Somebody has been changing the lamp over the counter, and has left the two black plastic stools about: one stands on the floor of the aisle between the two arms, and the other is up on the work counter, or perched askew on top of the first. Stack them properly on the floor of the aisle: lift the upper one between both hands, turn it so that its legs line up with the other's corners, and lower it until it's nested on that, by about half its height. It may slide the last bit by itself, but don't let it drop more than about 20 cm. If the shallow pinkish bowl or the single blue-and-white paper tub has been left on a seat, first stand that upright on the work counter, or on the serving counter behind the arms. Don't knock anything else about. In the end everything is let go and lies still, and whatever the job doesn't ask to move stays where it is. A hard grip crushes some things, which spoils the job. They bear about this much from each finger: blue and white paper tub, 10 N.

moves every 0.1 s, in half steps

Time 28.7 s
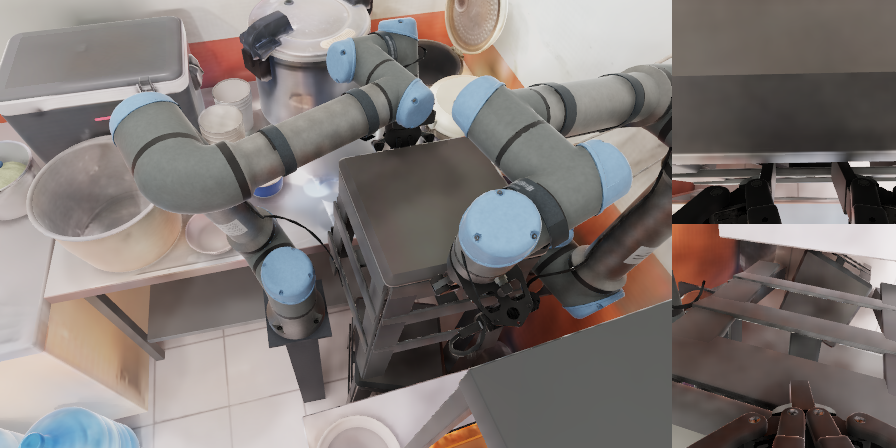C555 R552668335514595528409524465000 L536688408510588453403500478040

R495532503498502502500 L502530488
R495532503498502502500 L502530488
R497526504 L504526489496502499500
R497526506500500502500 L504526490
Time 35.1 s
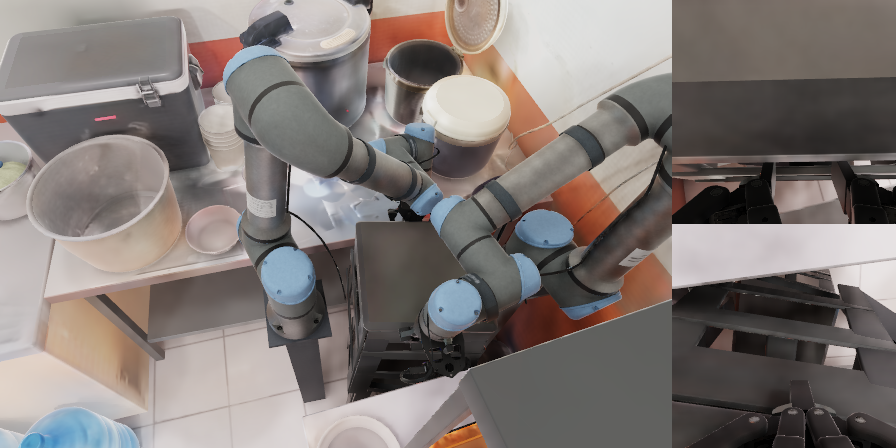C555 R545736334501598517401503487000 L549757409499588452400501502040

R501506506 L501504492
R501506506 L503504492
R501506506 L503506492
R499506506 L503504492
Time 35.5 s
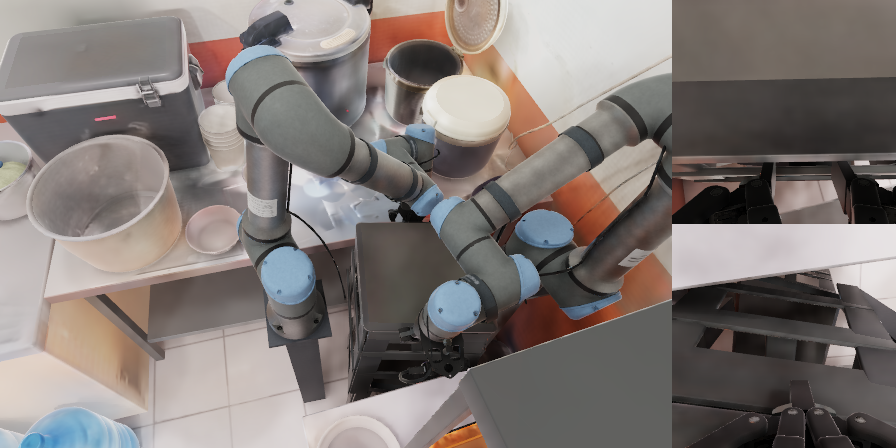C555 R545737334501598517401503488000 L549758410499588452400500503040

R499504506 L501502492
R499500506 L501500492
R501500506 L501500492
R501500506 L501500492
R501500506 L499500492
R501500506 L499500492
R501500506 L499500492
R499500506 L501500492
R499500506 L501500492
R501500506 L501500492
R501500506 L501500492
R501500506 L501500492
R495510503503506505500 L506508489499506504500
R492522501505510509500 L513518484499510504500
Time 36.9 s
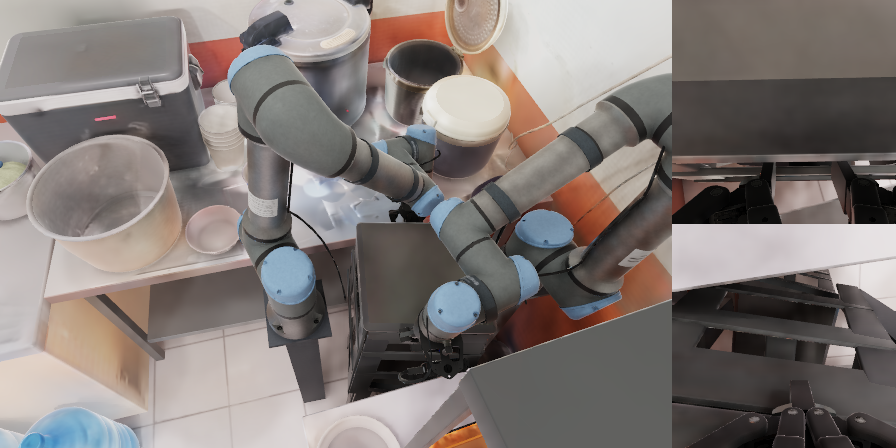C555 R544738334499598518400501490000 L550759409498588452400500504040

R488530498504514511500 L518524481499514506500
R490528500505512509500 L517524483499512504500
R495528503505508507500 L510526488499508504500
R499532506505502507500 L504530490
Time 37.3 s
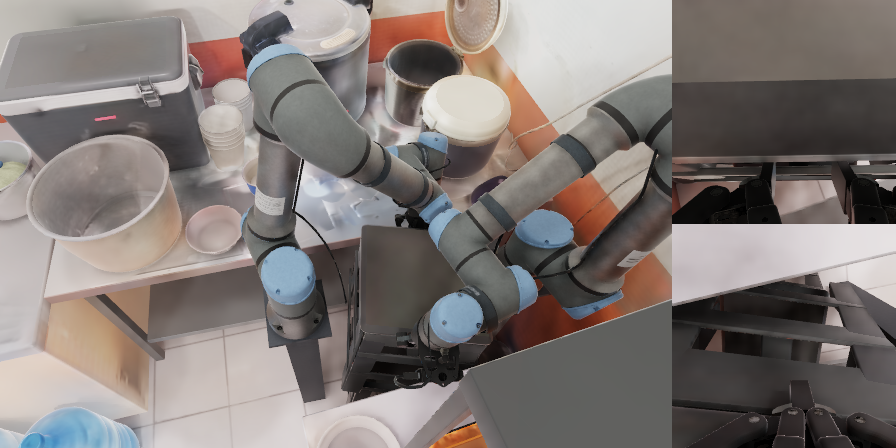C555 R543743333495598519400495496000 L552763408493588453401497510040

R503534509503500507500 L499532492
R501534508503500507500 L497534491
R501534508503500507500 L497534491
R501534506503500507500 L497536491
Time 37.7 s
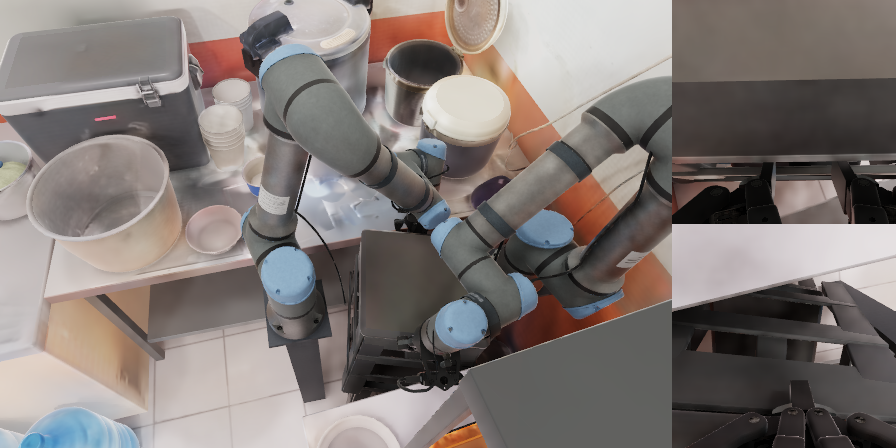C555 R543749333490598519400491496000 L552769408493588453401497510040

R501526506 L497526491
R501526506503502505500 L497526491500500500500
R501528508505500505500 L499528492502500500500
R503534509505500507500 L499536494504500501500
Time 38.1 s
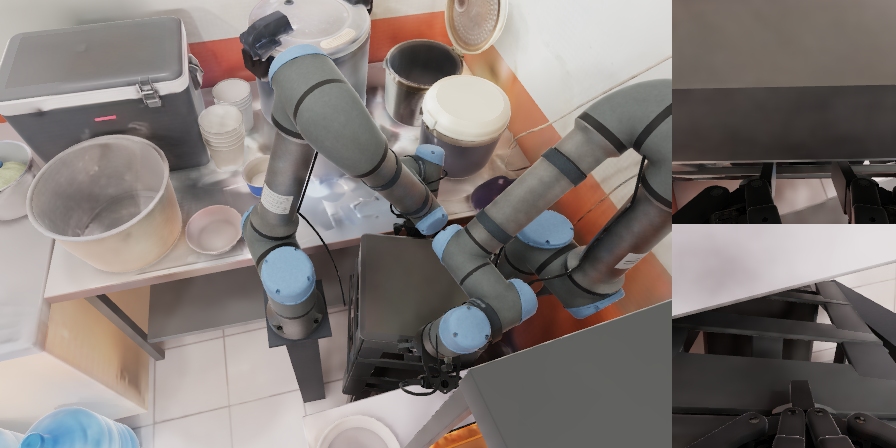C555 R542754333487597520401487496000 L552774408493589455401498510040

R503534509505500507500 L497534493504500501500
R501532506503502507500 L497532491504500501500
R501530506503502505500 L497530491504500501500
R503528509504500503500 L497528491504502501500
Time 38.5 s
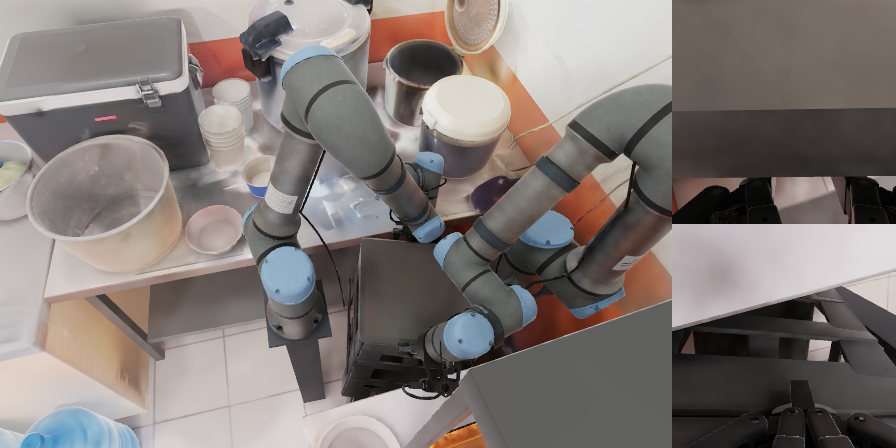C555 R542759333483596520401483496000 L552780408494591458401498510040

R503526509506500503500 L497524493504500501500
R503522509505500505500 L497522491504500501500
R503520507 L497520491504500501500
R501518508 L497518491
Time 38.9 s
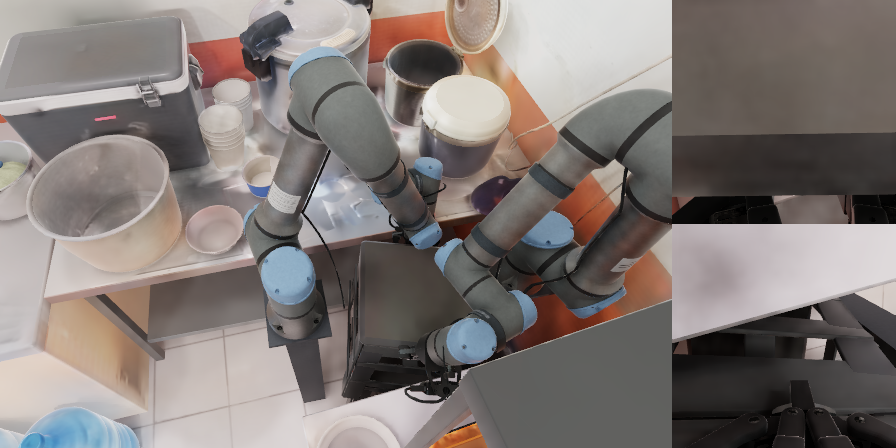C555 R542763333480596522402481496000 L552783408494592462401498510040

R501518508504500503500 L497516493502502500500
R503516509 L497514493502500500500
R503514507 L497514491
R503512507 L497512491502500502500
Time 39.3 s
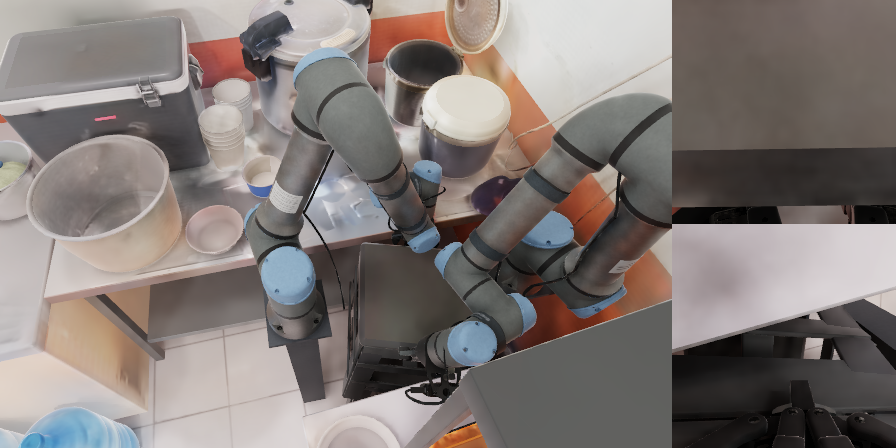C555 R542765333479595522402479496000 L552786409494593464401498510040

R503512507502502502500 L497512491
R503510509 L497510491502500500500
R501510506 L497510491
R501508506 L497510491502500500500
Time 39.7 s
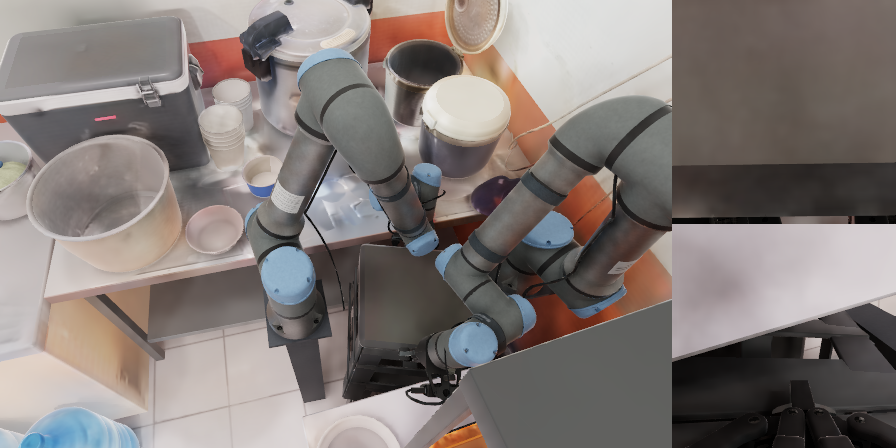C555 R542767333478595522402478496000 L552787409495594466401498510040

R503508509504500501500 L497508491
R501506508 L497508491
R501508508 L497506491
R501508506 L497508491500500502500
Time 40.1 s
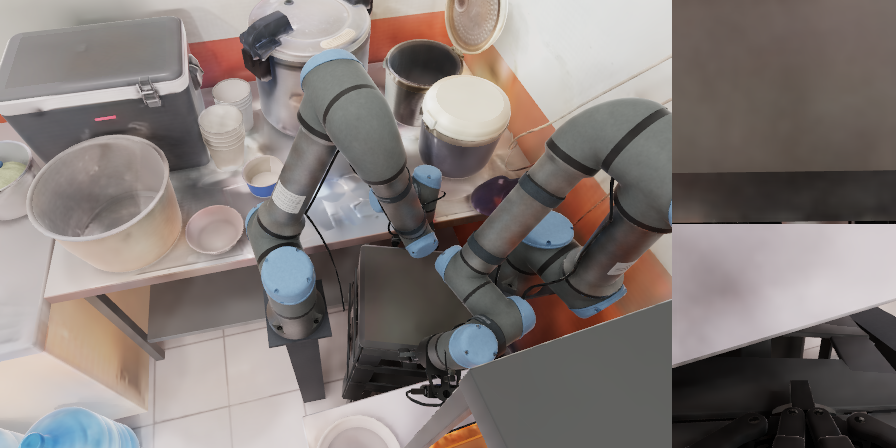C555 R542768333477595522403478496000 L552788409495594467401498510040

R503508507 L497506491
R503506507504500503500 L497508491
R501506508 L497506493500500500500
R501506508 L497508491
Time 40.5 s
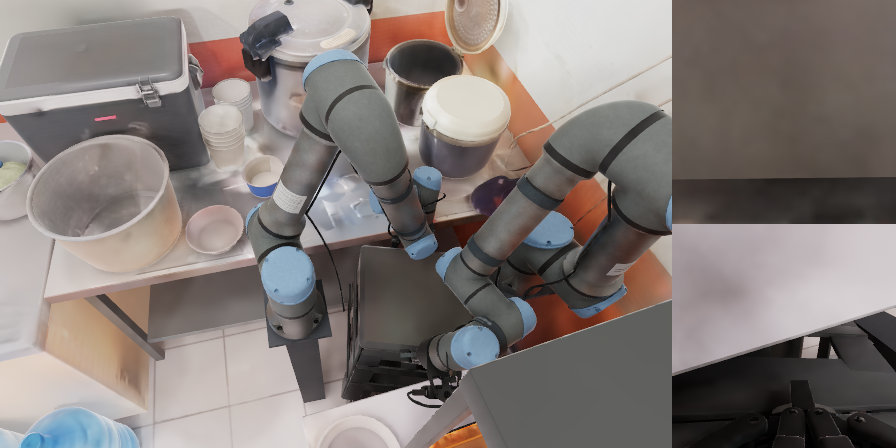C555 R542769333476594522403476495000 L552789409495595468401498510040

R501508508 L497506491
R503508509 L499506492500502500500
R503506507 L497506491
R503504507 L497506491
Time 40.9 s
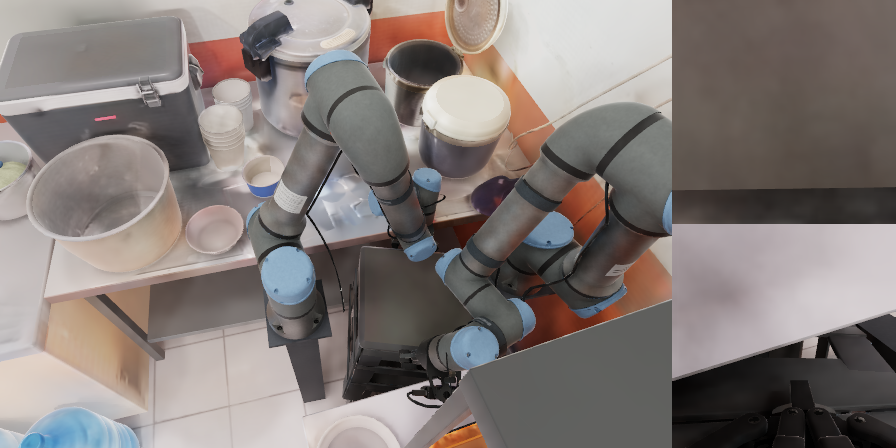C555 R542770333476594522403476495000 L552790409495595470401498510040

R501504506 L495504491
R501502508 L497502491
R501502508 L497502491
R503500509 L497502491
R503502507 L497502491
R503502507 L497500491
R503502507 L497500491
R503502507 L497500491
R503502507 L497500491
R503502509 L497500491
R503502509 L497500491
R502498500503502507500 L499500504516498501500
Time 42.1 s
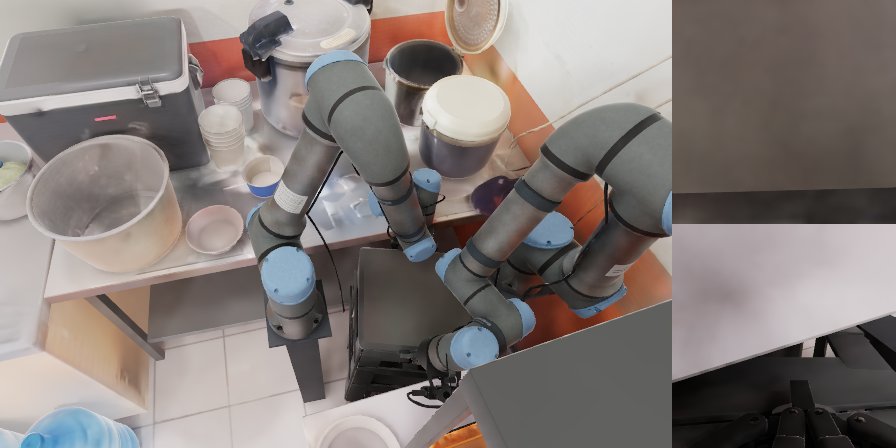C555 R542770333476594523403476496000 L552790409495595470401498510040

R501496494504502511500 L502498514533498498500
R499490494504502511500 L502490513531498499500
R498484498 L499484506513500498500
R498464500 L498466498
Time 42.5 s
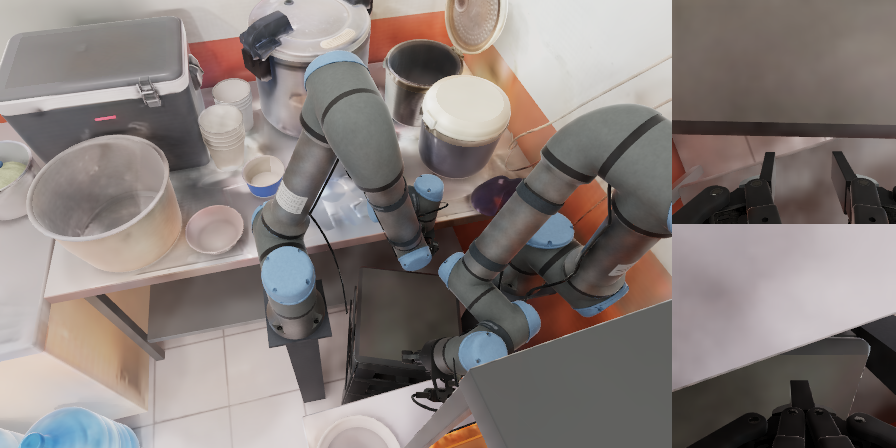C555 R543768333472593525404472496000 L552788411496599484400497509040

R498448498 L500452498
R499422496500500500540 L500426500500500500530
R499410496500500500540 L502412500500500500530
R498400498500500500540 L502400500500500500530
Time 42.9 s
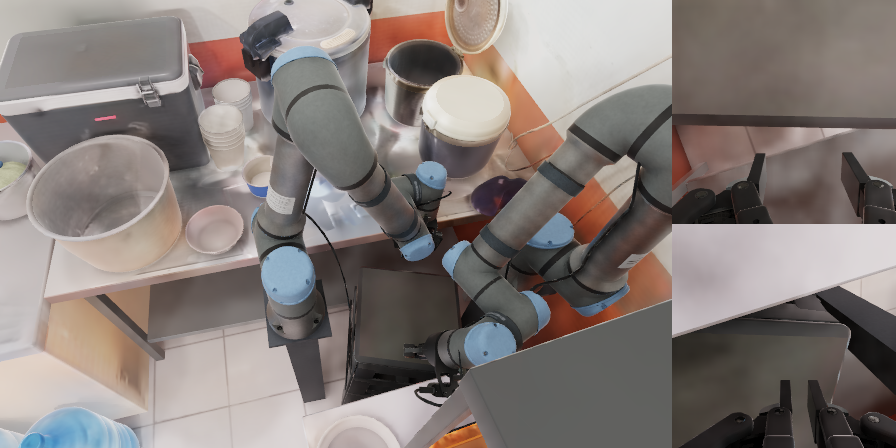C555 R542755332472593525404472496019 L552775411496599484400497509059

R498400498498500502540 L502402500500500500517
R500414498498500502540 L502416500
R498426498500500502531 L500430500
R498454500500500500518 L500454500
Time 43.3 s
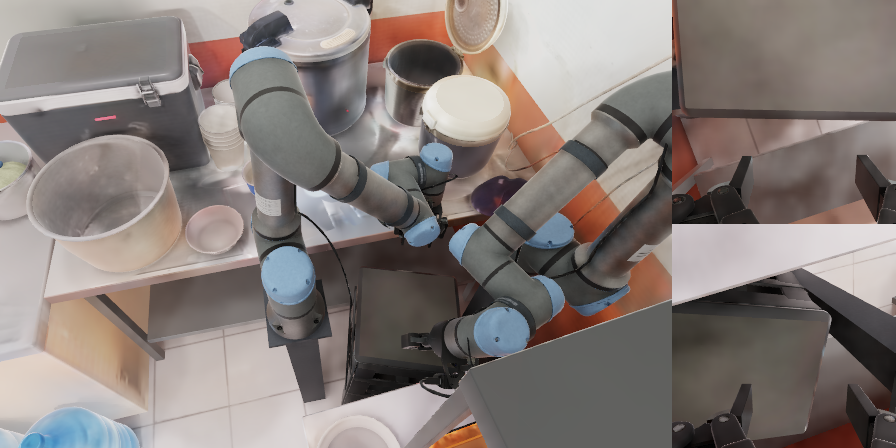C555 R542740332471593525404471496067 L553761411496599484400498509070

R498466500500500500505 L500468500
R500486500 L500488500
R500492498 L500496500
R500498498
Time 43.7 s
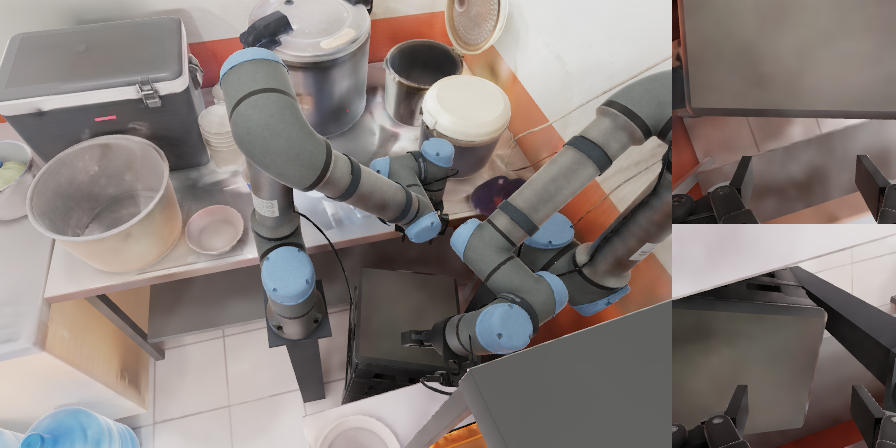C555 R543737332472593524404472496069 L553758411496599484400498509070

hold
hold
hold
hold
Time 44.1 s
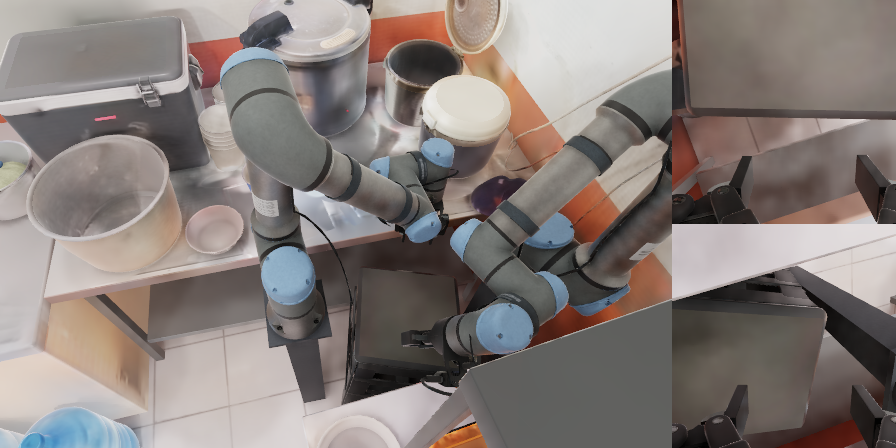C555 R543737332472593524404472496069 L553758411496599484400498509070

hold
hold
hold
hold
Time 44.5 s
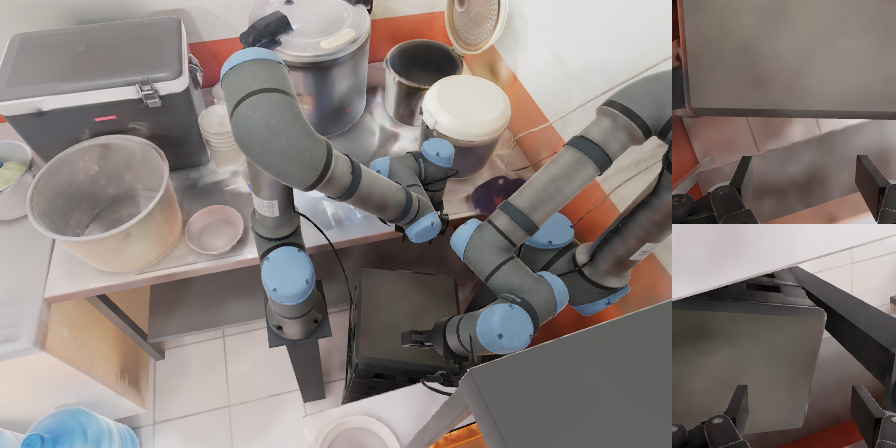C555 R543737332471593524404472496069 L553758411496599484400498509070

hold
hold
hold
hold
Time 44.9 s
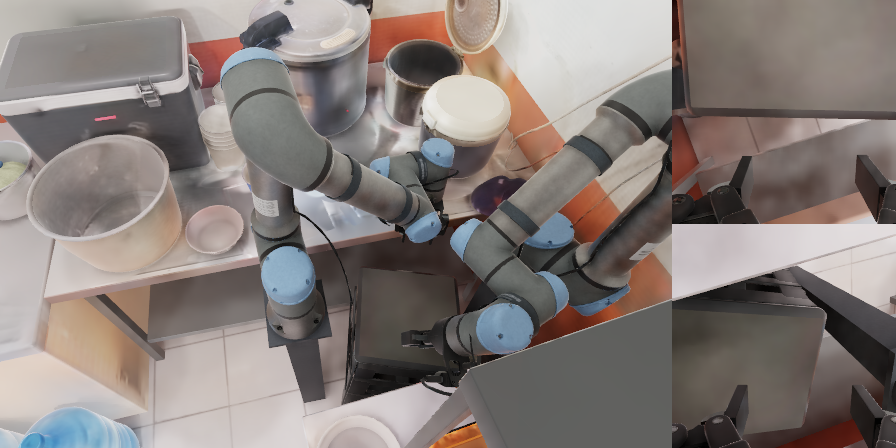C555 R543737332471593524404472496069 L553758411496599484400498509070

done
